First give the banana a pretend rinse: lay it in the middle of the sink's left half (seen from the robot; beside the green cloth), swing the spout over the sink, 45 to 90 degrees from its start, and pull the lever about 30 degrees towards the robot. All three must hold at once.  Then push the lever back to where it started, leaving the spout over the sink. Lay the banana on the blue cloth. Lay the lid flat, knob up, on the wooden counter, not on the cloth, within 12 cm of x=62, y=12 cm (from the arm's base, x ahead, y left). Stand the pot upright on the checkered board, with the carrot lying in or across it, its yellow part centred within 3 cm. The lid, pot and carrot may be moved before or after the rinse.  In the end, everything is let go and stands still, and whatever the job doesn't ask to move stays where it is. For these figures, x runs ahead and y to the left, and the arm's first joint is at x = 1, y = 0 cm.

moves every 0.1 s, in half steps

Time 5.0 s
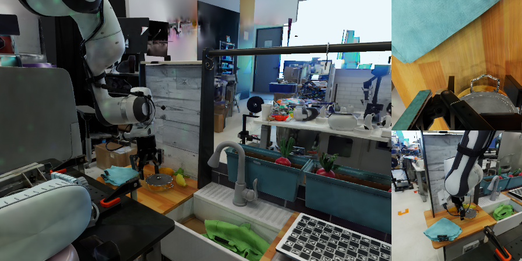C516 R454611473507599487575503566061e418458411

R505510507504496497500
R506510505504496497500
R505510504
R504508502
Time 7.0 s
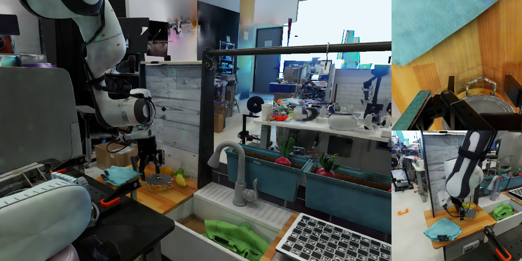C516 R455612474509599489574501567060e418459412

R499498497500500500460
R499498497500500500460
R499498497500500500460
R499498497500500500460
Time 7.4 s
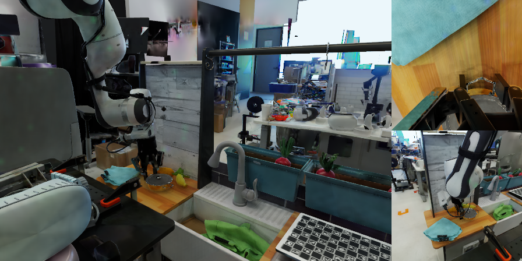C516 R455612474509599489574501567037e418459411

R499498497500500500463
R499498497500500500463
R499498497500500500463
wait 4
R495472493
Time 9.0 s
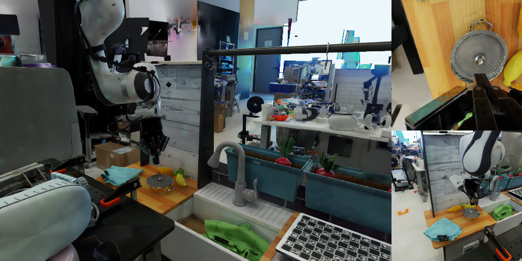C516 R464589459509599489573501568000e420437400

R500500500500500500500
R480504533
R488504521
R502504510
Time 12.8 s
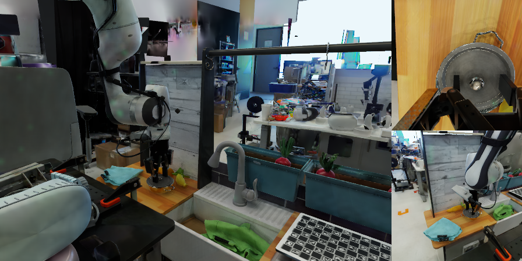C516 R466607462500600498551501586050e431452400

hold
hold
hold
hold
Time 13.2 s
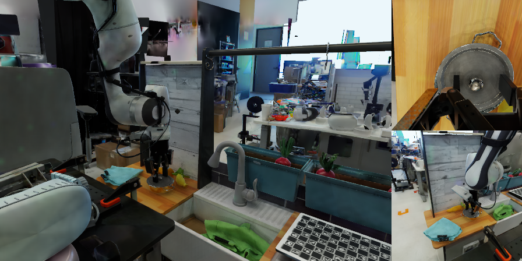C516 R466607463500600499551501586050e431452400

hold
R498500499500500500460
R499500497500502500460
R497500496500502500460
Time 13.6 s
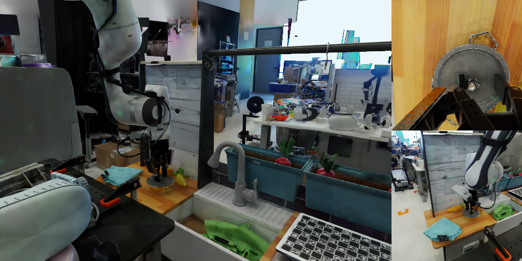C516 R467606463501600500551500586037e431452400

R495504491499502502463
R494506490497500501472
R494506490497500501482
R494506488497500501483
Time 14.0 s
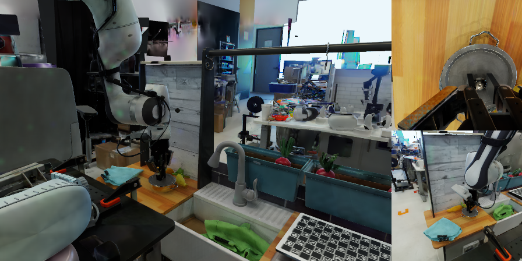C516 R467606464501600500551499586017e431451400

R494506488497500501483
R494506490497500501483
R494506488
R494506488
R494506490
R494506490
R494480484
R492452479
R459438478
R428424479
R400430486
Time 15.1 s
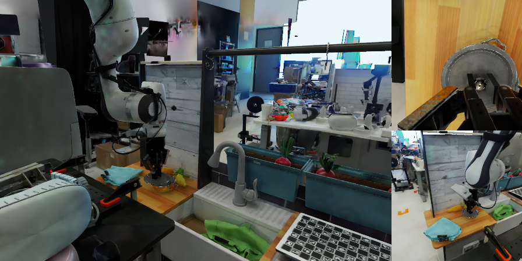C516 R463604462499600499551501586017e430449399

R383442490
R382466497
R392486499
R435506502
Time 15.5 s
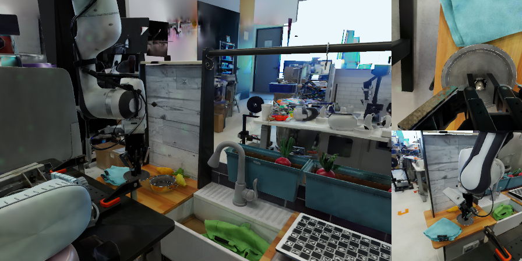C516 R442602463498600498551502586017e422443402

R472518507
R503528508
R518536509
R521538508
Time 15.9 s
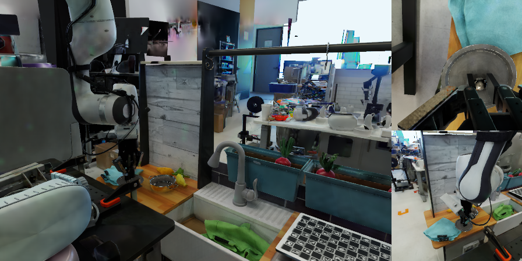C516 R438607461499600498551503586017e419446405

R519538511
R515526511
R514516513
R515502516
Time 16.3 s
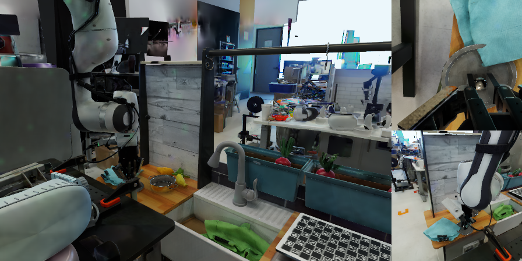C516 R438612460498600498551503586017e420450407

R515498516
R515498516
R515498516
R515498516
R515498516
R512498512
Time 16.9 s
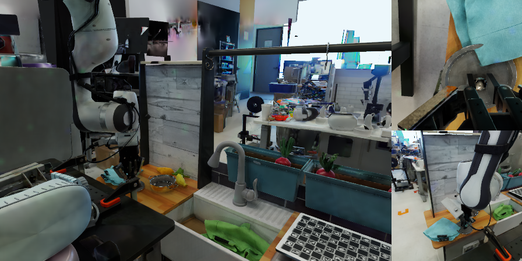C516 R439612461500600498551501586017e419450407

R509498509
R505498504
hold
hold
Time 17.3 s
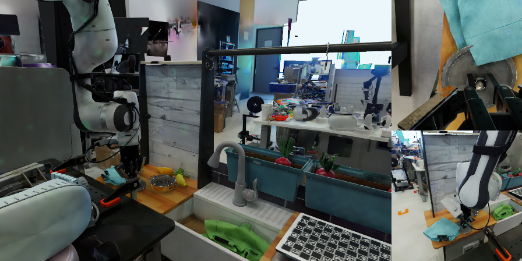C516 R439612462501600499552501586017e419450408

hold
hold
R497474492501500503517
R493450486501498503517
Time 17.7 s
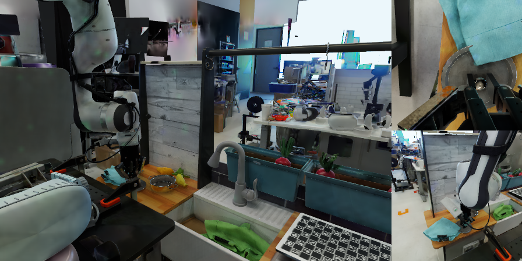C516 R440612463501600499552500586021e419449408

R506408478498498499517
R519368469497498496509
R556360447492498489500
R585366425485498486500
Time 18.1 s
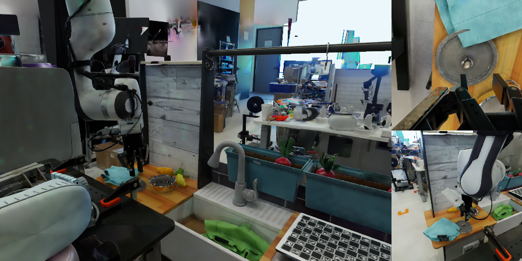C516 R446599462505600500553498585034e417441404

R589394421483496485500
R579424427484496488500
R542454445486494491500
R513474460488492497500
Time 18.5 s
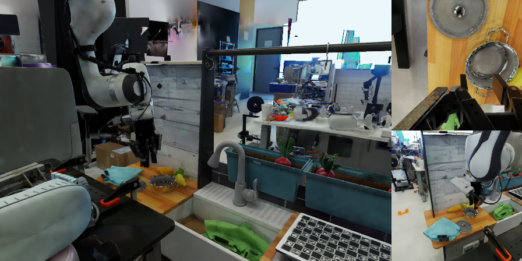C516 R459589456512599496554497584034e415433400

R494484471491492500500
R487486476493492501500
R490486475493492501500
R492486476493494501500
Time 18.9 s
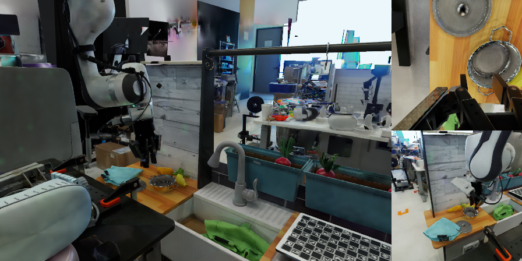C516 R459589455512599494553499585034e415433400

R494484480494494499500
R496486485
R497490492
R497494496
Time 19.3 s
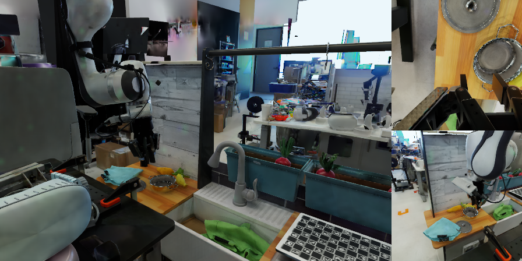C516 R458587452512599492551500586034e414431398

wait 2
R502504501
R504504502
R503504504
R501504503
R501504503
R501504503
R501504503
R501504503
R501504503
R501504503
R501504503
R503504504
R503502504
R502502505
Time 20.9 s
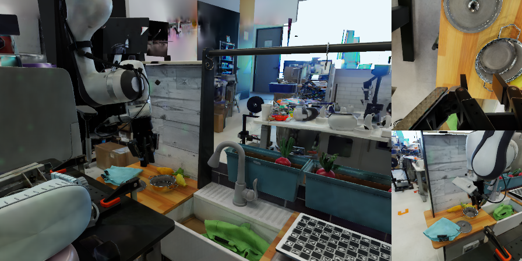C516 R458587452512599492551501586034e414431398

R502502505
R502502505
R503502504
hold
hold
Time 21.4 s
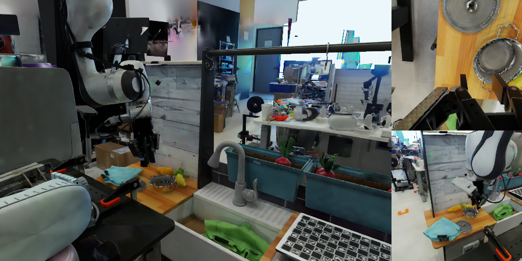C516 R458587452512599492551501586034e414432399

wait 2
R512520508
R522540515
R529578514
R533610509
R527618504
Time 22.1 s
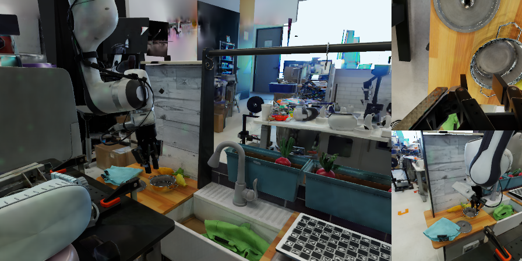C516 R461596453513599491551501586034e416439403

R522614500
R513590500
R509566500
R505540503
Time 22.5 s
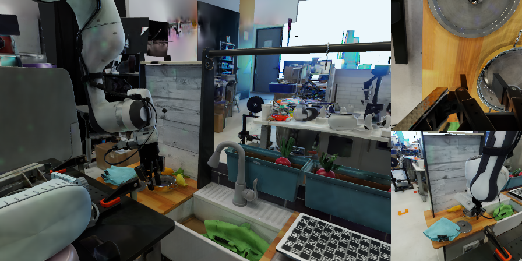C516 R463609452513599491550501586034e419449407

R502522501
R501508503
hold
hold
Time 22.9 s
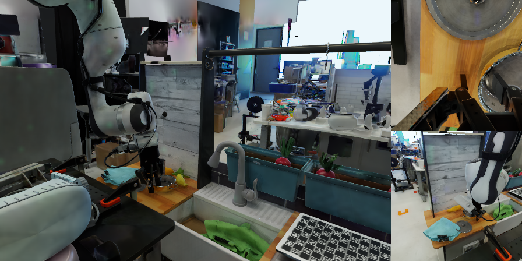C516 R463612452513599491550501587034e420452408

hold
hold
hold
hold
hold
